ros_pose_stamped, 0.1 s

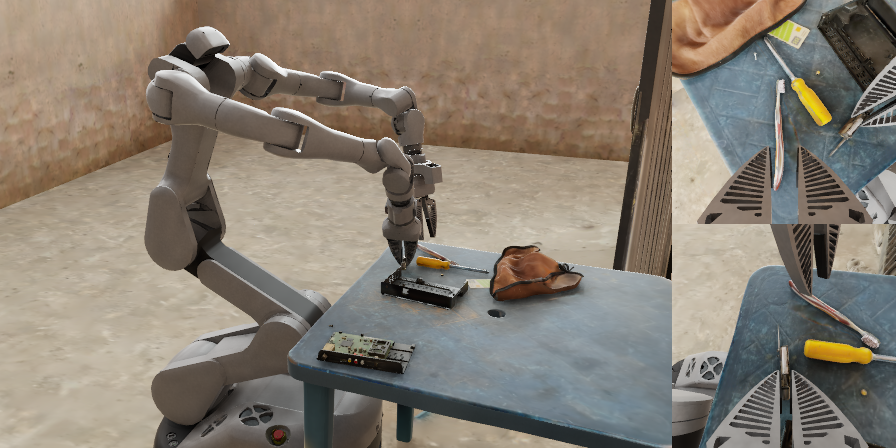R 507 161 31, -4 44 -90, 100 7 -1, 12. L 537 302 63, 24 -19 -95, -60 -80 0, 34. Camera 956 -1671 824, -32 88 -34, 94 34 0
right_pose: {position: {x: 0.5066, y: 0.1610, z: 0.0311}, orientation: {x: -0.663, y: -0.713, z: -0.152, w: 0.170}}
right_gripper: {position: 0.0119}
left_pose: {position: {x: 0.5366, y: 0.3023, z: 0.0630}, orientation: {x: 0.938, y: -0.310, z: 0.147, w: 0.051}}
left_gripper: {position: 0.0342}

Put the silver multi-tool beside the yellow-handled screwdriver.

right_pose: {position: {x: 0.5064, y: 0.1608, z: 0.0251}, orientation: {x: -0.660, y: -0.716, z: -0.152, w: 0.168}}
right_gripper: {position: 0.0000}
left_pose: {position: {x: 0.5448, y: 0.3043, z: 0.0672}, orientation: {x: 0.935, y: -0.319, z: 0.149, w: 0.048}}
left_gripper: {position: 0.0346}
